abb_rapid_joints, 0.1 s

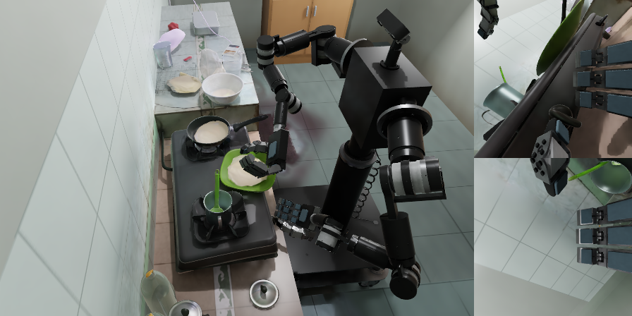R joints -9 90 -12 -81 -143 -32 119, 485 143 428, 95 -8 29, -3 -98 -17, 46, tips -112 -63 132, -112 -116 135, -87 -133 132, -63 -152 127. L joints -58 -49 -87 118 -57 -53 -8, 336 206 91, 95 -14 28, -8 -97 -21, 40, tips -110 65 132, -108 112 132, -83 129 132, -60 148 124. Camera 599 1029 1310, -7 -70 -71, -99 10 0
T_ROB_R: MoveAbsJ [-9.2,89.8,-12.0,-80.5,-143.3,-32.3,118.7], vmax, fine, tool0;
T_ROB_R: g_MoveTo 45.8;
T_ROB_R: Set_thumb [-112.2,-62.9,132.3];
T_ROB_R: Set_index [-111.8,-115.8,134.5];
T_ROB_R: Set_middle [-86.9,-133.4,132.4];
T_ROB_R: Set_ring [-63.3,-152.3,127.0];
T_ROB_L: MoveAbsJ [-58.2,-49.0,-87.4,118.2,-57.3,-52.5,-8.0], vmax, fine, tool0;
T_ROB_L: g_MoveTo 40.3;
T_ROB_L: Set_thumb [-110.2,64.6,131.8];
T_ROB_L: Set_index [-107.7,111.8,132.3];
T_ROB_L: Set_middle [-82.5,129.3,132.3];
T_ROB_L: Set_ring [-59.6,148.0,123.8];

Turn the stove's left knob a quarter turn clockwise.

T_ROB_R: g_MoveTo 45.1;
T_ROB_R: Set_thumb [-112.7,-63.2,132.0];
T_ROB_R: Set_middle [-87.5,-134.1,132.4];
T_ROB_R: Set_ring [-63.1,-152.0,127.0];
T_ROB_L: MoveAbsJ [-59.0,-48.6,-87.3,117.8,-58.1,-53.1,-7.7], vmax, fine, tool0;
T_ROB_L: g_MoveTo 39.4;
T_ROB_L: Set_index [-107.5,111.7,132.2];
T_ROB_L: Set_middle [-83.1,130.0,132.4];
T_ROB_L: Set_ring [-59.4,147.7,123.7];
